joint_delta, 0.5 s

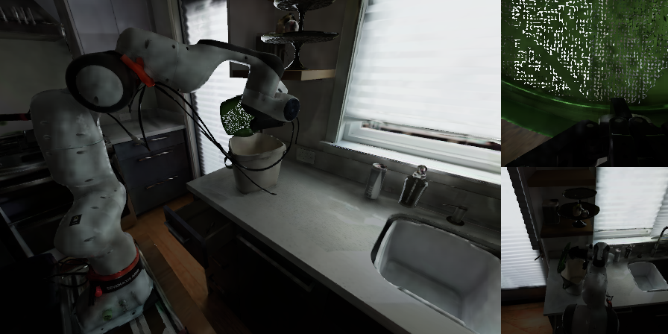R joints -24 3 10 -107 91 96 -112, 641 109 416, 33 94 -2, -94 33 -2, 0. Camera 5 -587 541, 61 66 -44, 73 -68 -1

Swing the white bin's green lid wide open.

R508483507487506535511499
